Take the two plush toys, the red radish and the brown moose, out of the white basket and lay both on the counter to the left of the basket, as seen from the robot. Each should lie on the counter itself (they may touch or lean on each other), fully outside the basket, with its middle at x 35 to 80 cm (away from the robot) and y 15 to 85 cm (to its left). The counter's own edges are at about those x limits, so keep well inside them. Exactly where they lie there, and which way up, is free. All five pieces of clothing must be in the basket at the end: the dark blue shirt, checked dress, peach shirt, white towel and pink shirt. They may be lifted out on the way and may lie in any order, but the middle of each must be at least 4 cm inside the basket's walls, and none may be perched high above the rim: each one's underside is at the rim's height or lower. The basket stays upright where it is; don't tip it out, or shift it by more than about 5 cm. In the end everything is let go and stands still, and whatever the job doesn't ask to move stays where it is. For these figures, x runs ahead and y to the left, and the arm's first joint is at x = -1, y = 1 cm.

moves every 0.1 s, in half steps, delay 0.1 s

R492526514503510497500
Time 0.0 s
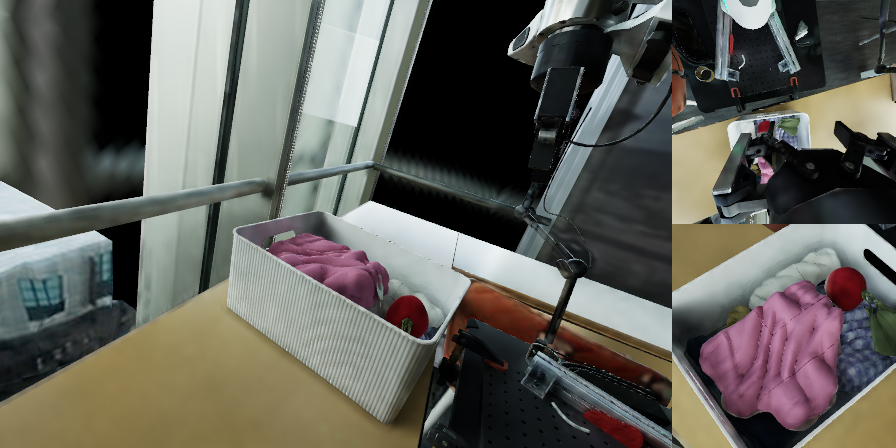C519 R569506347502596473440479423088e668417305

R484552526507520494500
R477576538510528491500
R483566534510522493500
R482568540510524491500
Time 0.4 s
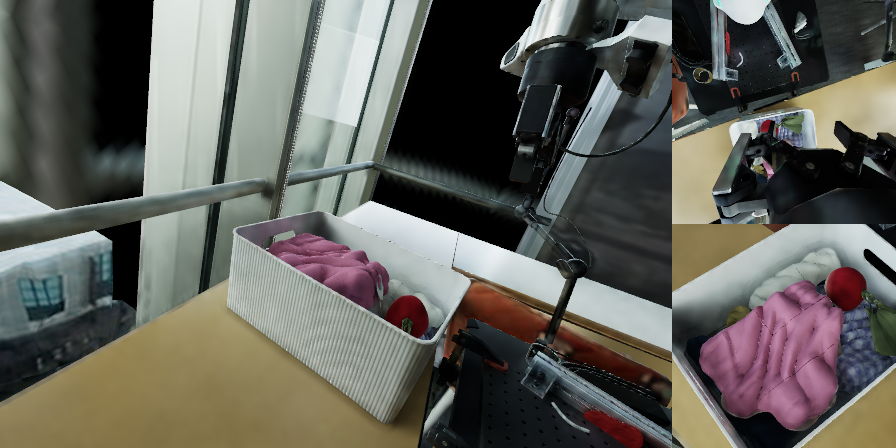C519 R566514350501597475432482428088e665417307

R481570544513528490500
R477576549516532489500
R483560538510524491500
R481564538510524491500
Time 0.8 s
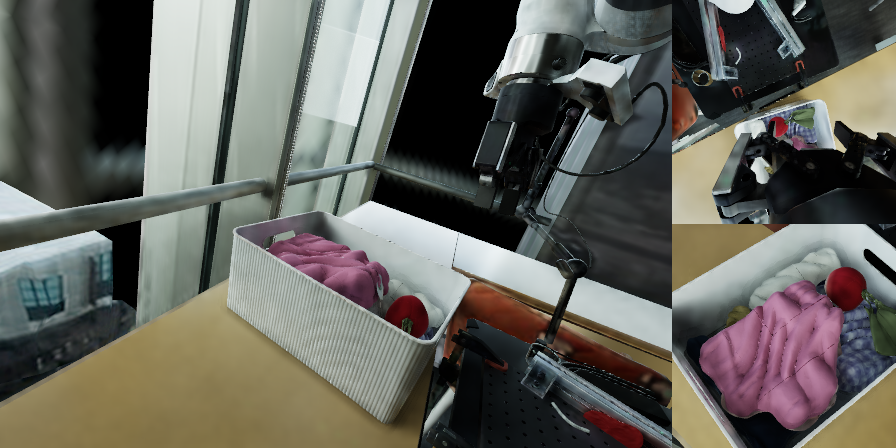C519 R563524355502598480423489437088e658416310

R479568543512528492500
R477578549515532491500
R483562538510524491500
R482566540510524491500
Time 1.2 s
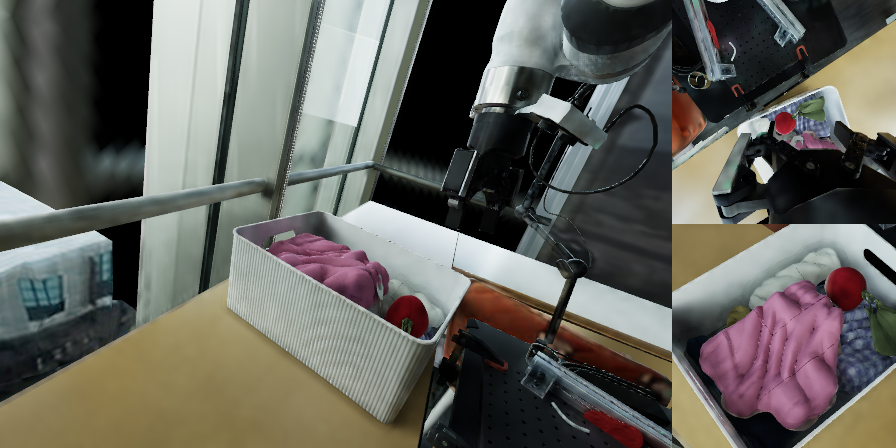C519 R560534360503599484415494447088e650416314

R479568543513526490500
R475572548513530490500
R476560540510524491500
R475554537508522492500
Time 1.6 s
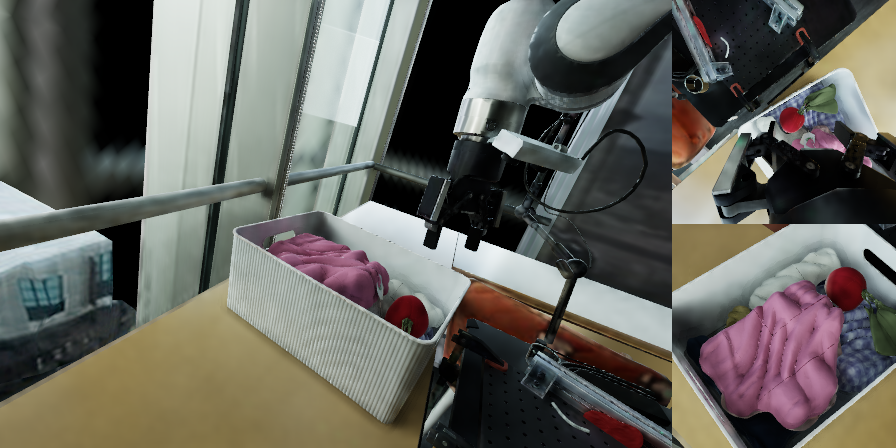C519 R558544365505599489409500458088e643417319

R475544537507520494500
R478538536509518495500
R479532532509516495500
R482528527506512496500
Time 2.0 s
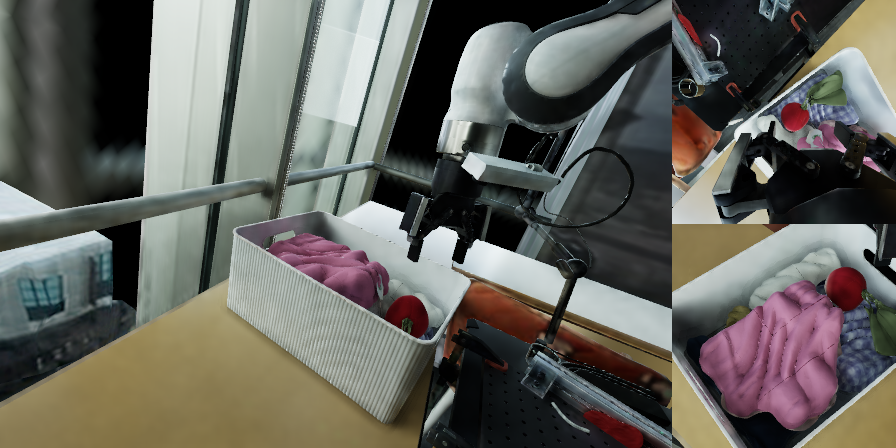C519 R556551369507599491406504466088e636418323

R483522523506510496500
R484518521505510498500
R486516522505510498500
R487516520505508498500
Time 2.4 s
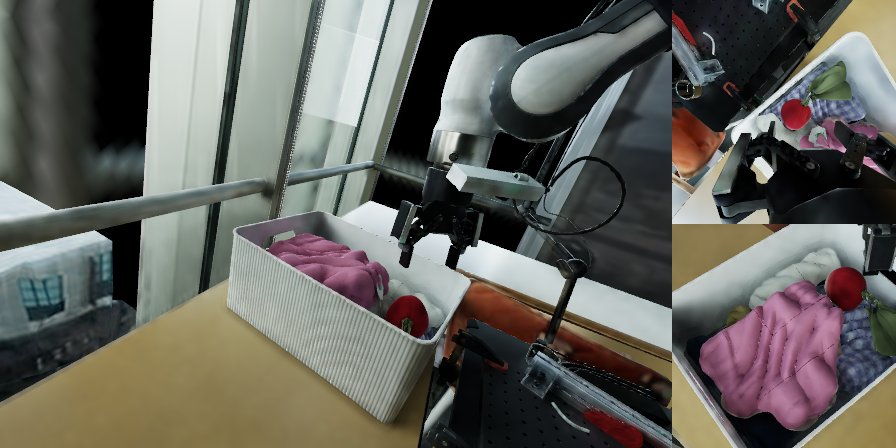C519 R555554370508599492405505470088e633419325

R487516520503508497500
R489512519503506497500
R490506518503506499500
R491502516
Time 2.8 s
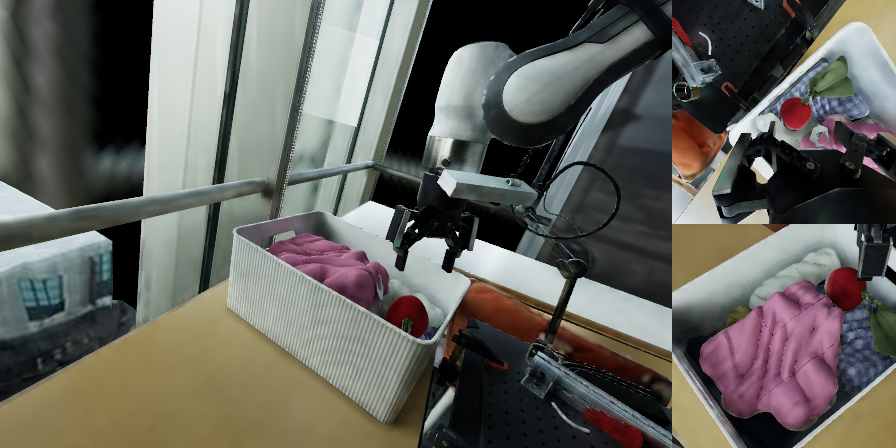C519 R554557371509599493404507473088e631420326

R492500514
R493498512
R494498513
R495498511
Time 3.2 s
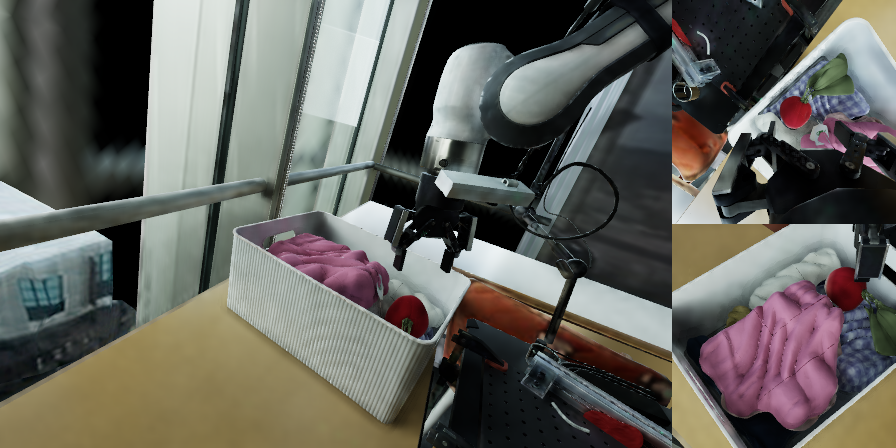C519 R554556372508599494404507474088e631420326

R497500507
hold
hold
hold
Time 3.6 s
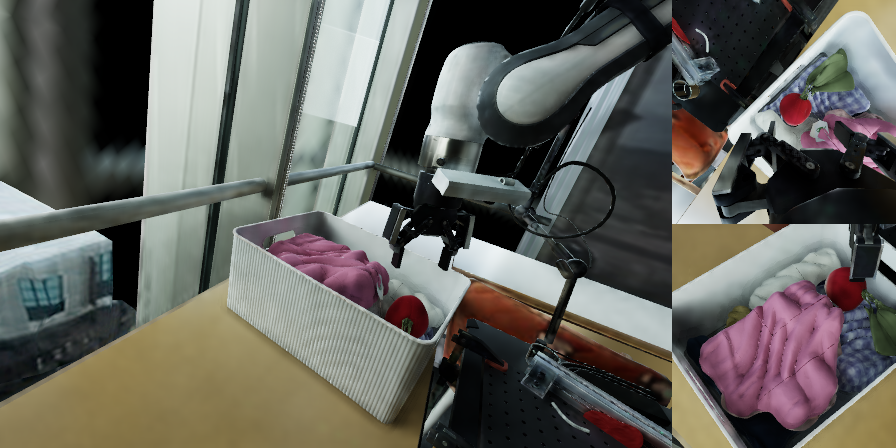C519 R554556373509599494404507475088e630421327

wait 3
R504528502
R507558503
R511572505
R514590502
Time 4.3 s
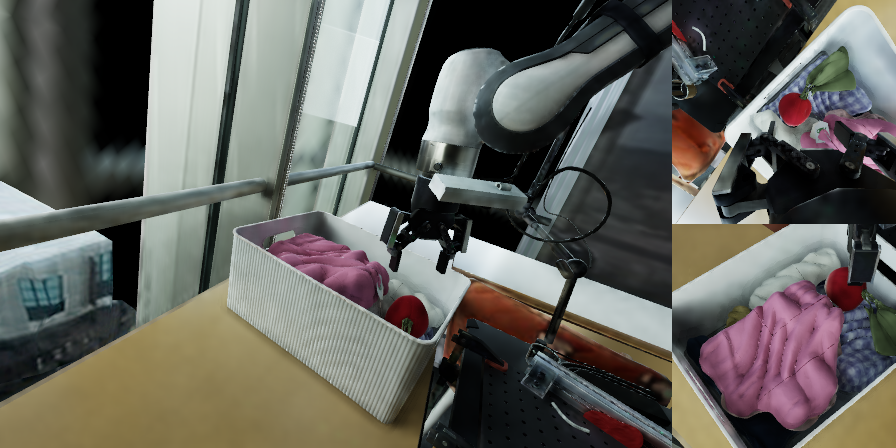C519 R553561373508599494403507475088e627422329

R517596501
R515592500
R516584498
R514578497
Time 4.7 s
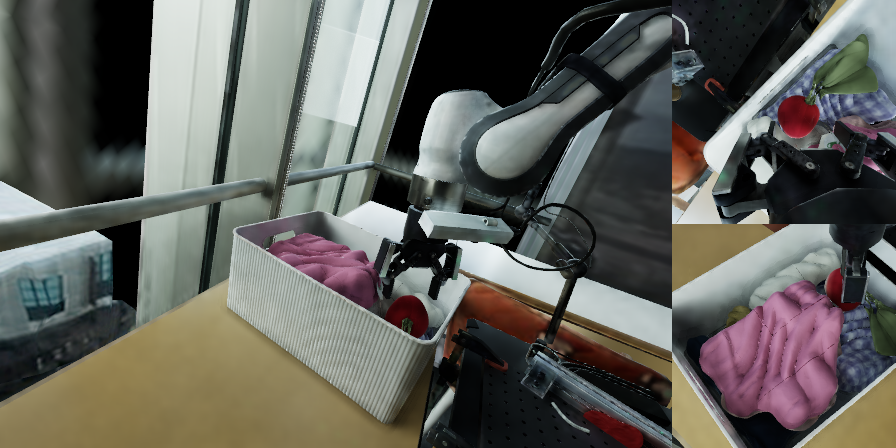C519 R555573373509599494403507475088e621426333

R514574497
R513550499502498501460
R513530501503498499460
R512512503503500499460
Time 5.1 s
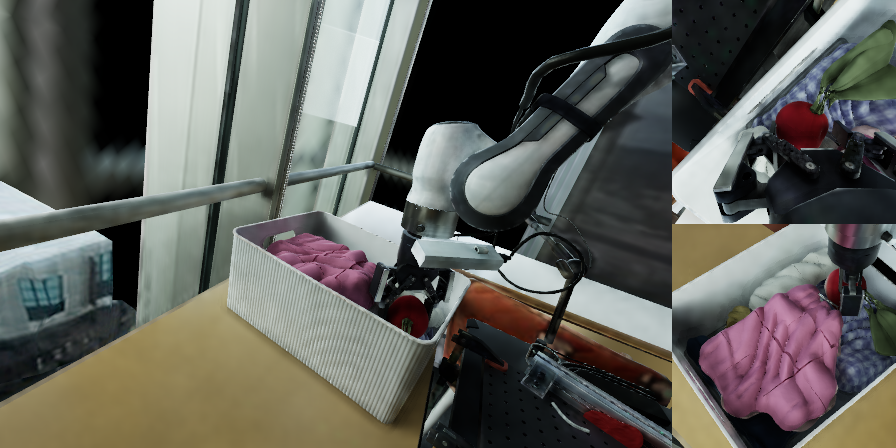C519 R555584373509599493404507474075e616430337

R509502504502500501460
R507500503502500501460
R507500503502500501460
R507500503502500501460
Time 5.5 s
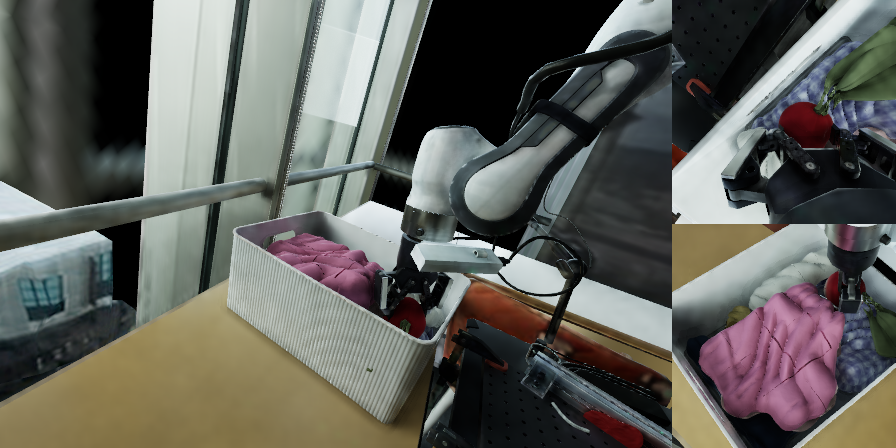C519 R556584373509599494404507474063e615430338

R506500501500500500460
R505498498
R505498498
R503498497
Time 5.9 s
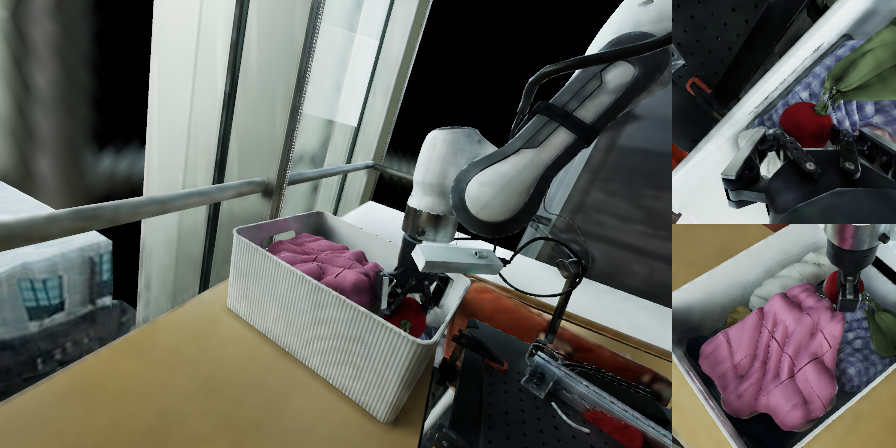C519 R556584373509599494404507475063e615430338

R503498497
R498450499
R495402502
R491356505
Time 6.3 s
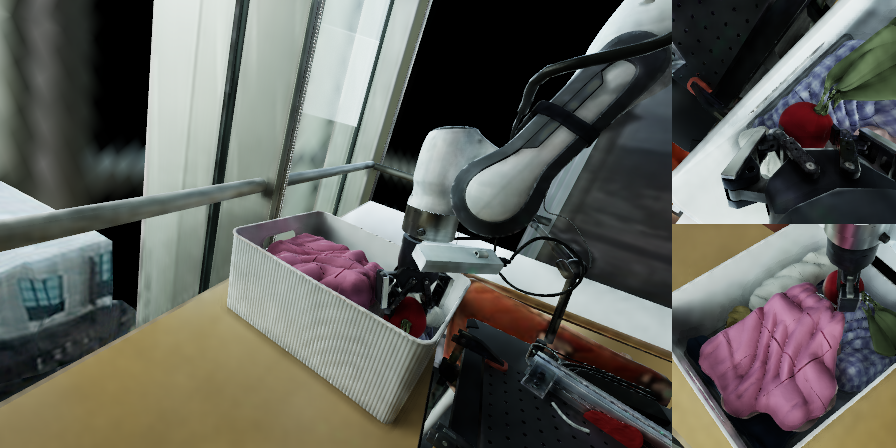C519 R556582374509599495404507475063e618428336

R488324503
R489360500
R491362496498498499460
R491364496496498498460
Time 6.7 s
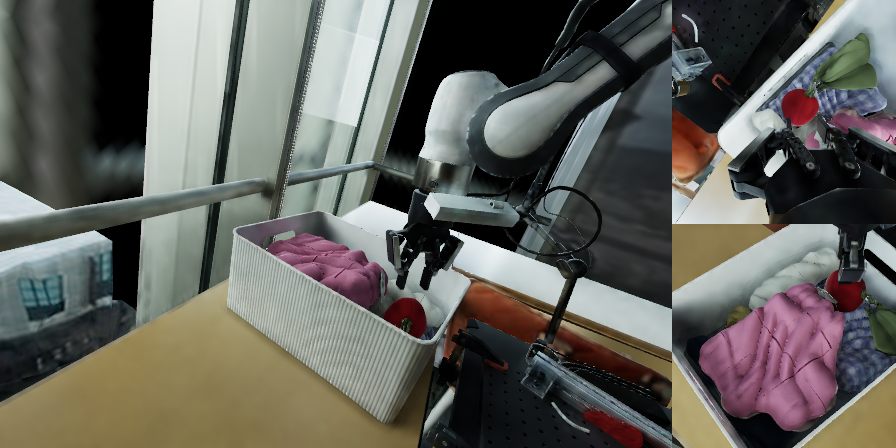C519 R554563376508600496403507475041e626423330

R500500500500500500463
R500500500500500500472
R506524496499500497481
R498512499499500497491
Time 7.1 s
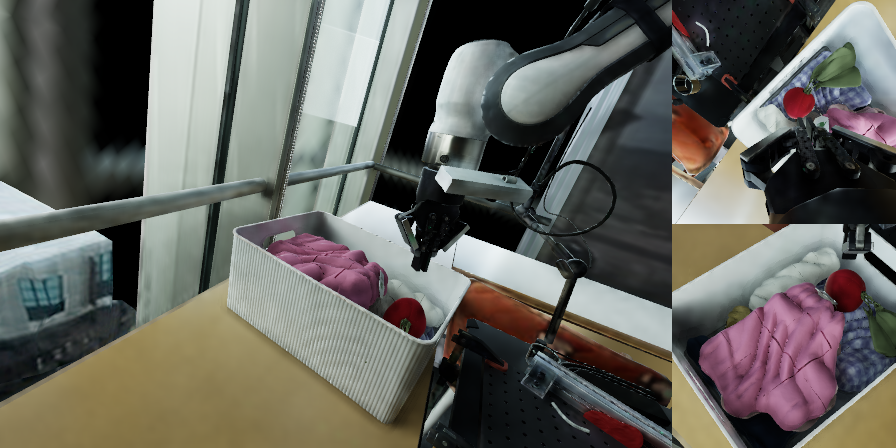C519 R555556375508600496403507475000e631420327

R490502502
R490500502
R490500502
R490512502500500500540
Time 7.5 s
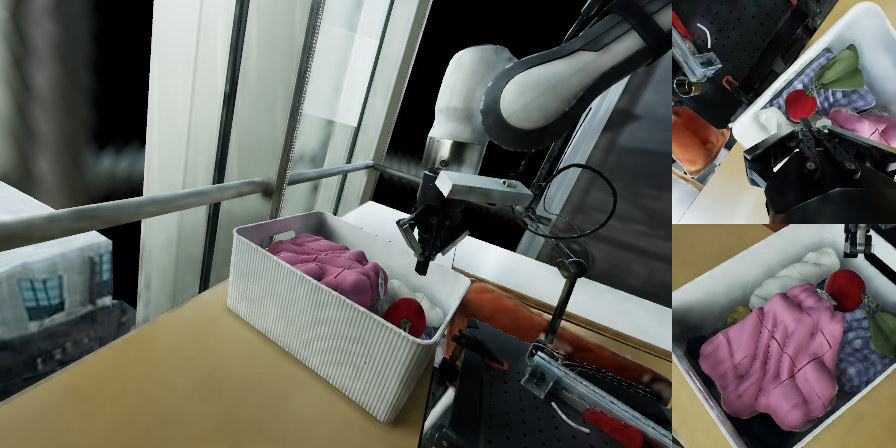C519 R555557375508600496403507475000e631420327

R489524500500500500540
R490536498498500499540
R491544496498500499540
R493546495498500499540
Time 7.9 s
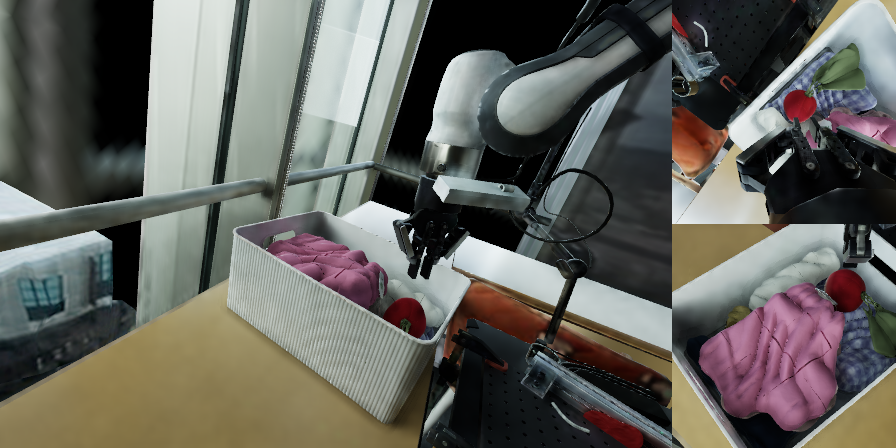C519 R555560375508600496404507474029e629421328

R493546495498500499540
R494546493498500499540
R494544493497500501540
R494550493497502501533
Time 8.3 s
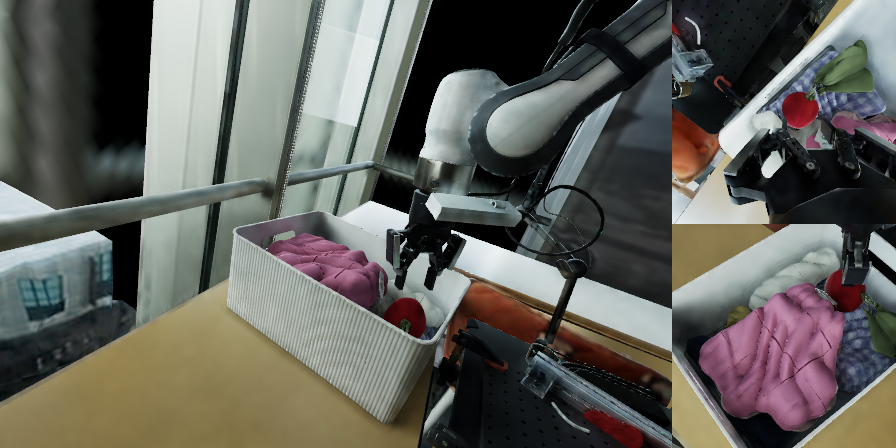C519 R555566374509599495404507474064e625423331

R495558491497502501524
R498564490497502501515
R500564491498502499507
R500560491
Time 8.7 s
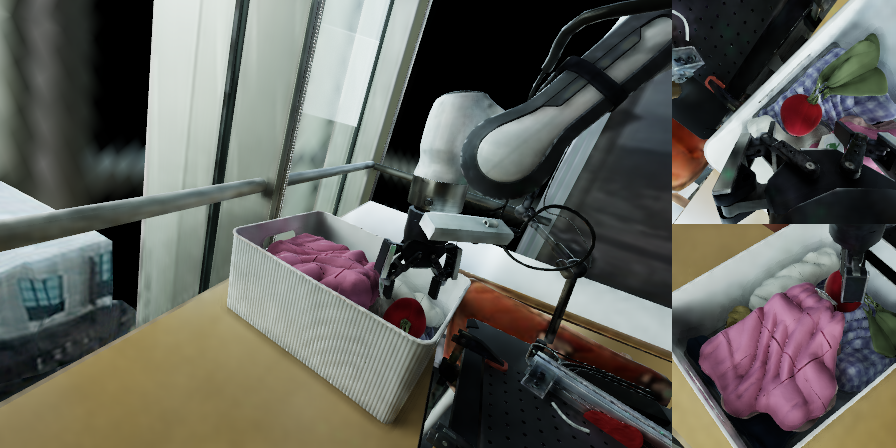C519 R555574374509599495404507474088e621426333

R496542494
R495534496
R495526498
R495524498
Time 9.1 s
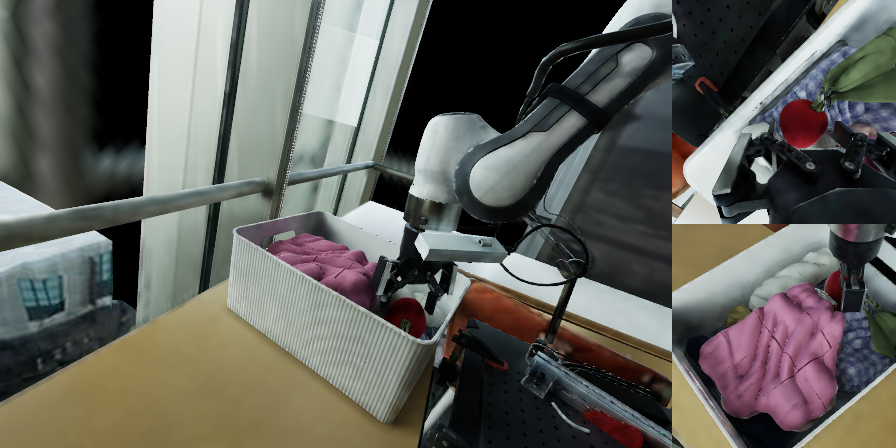C519 R555580373509599494404507473088e617428335

R496524498
R496524498
R496526498
R496526498
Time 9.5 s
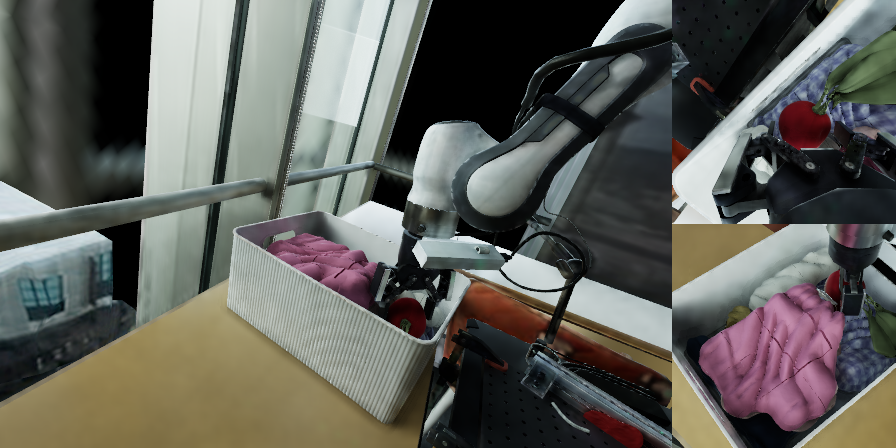C519 R556583373509599495404507473088e615429336

R496520498
R495516498499502502460
R494510499499502502460
R495508498500502500460
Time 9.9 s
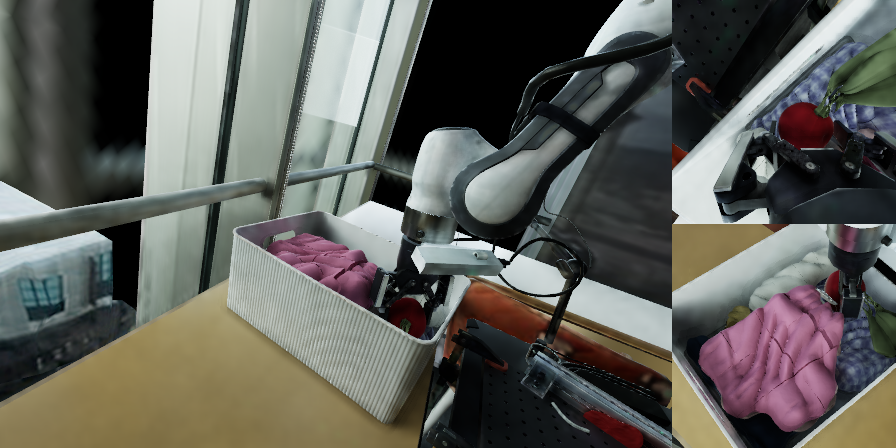C519 R556585373509599495404507473075e614430337

R496506498500502500460
R496506498500502500460
R496506498500502500460
R496506498500502500460
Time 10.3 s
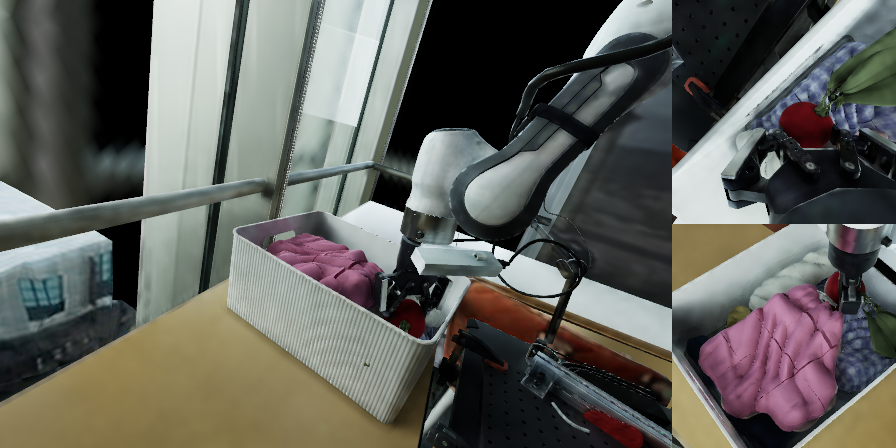C519 R556585373509599495404507473063e614430337

R496504498498502499460
R496504498
R496502498
R496502498
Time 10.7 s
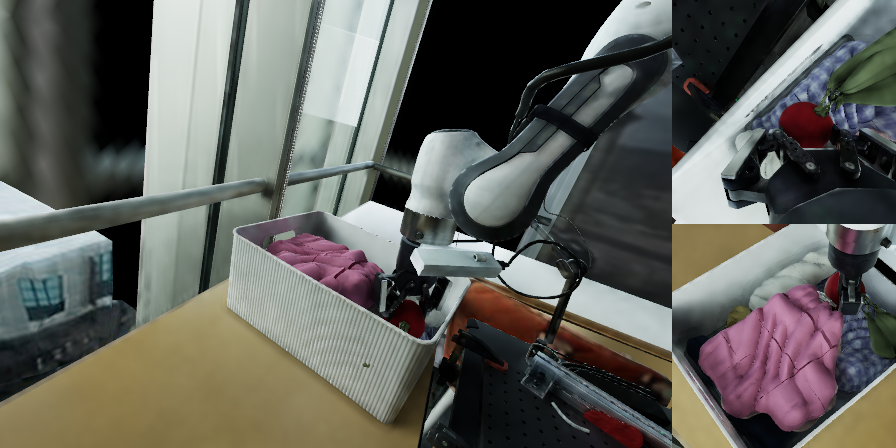C519 R556585373509599495404507474063e614431337

hold
hold
hold
hold
